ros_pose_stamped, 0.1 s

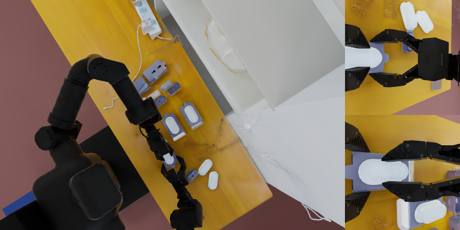R 278 -123 22, 2 57 -82, 100 -4 0, 76. L 279 -82 66, -2 -65 -76, -100 2 1, 37. Camera 382 42 1287, 3 3 -100, 85 -53 1
right_pose: {position: {x: 0.2778, y: -0.1225, z: 0.0218}, orientation: {x: -0.686, y: -0.663, z: -0.215, w: 0.208}}
right_gripper: {position: 0.0759}
left_pose: {position: {x: 0.2791, y: -0.0817, z: 0.0663}, orientation: {x: 0.657, y: -0.670, z: 0.239, w: 0.249}}
left_gripper: {position: 0.0374}

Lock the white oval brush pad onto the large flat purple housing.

right_pose: {position: {x: 0.2756, y: -0.1227, z: 0.0236}, orientation: {x: -0.685, y: -0.663, z: -0.215, w: 0.209}}
right_gripper: {position: 0.0896}
left_pose: {position: {x: 0.2782, y: -0.0815, z: 0.0680}, orientation: {x: 0.654, y: -0.673, z: 0.239, w: 0.251}}
left_gripper: {position: 0.0563}
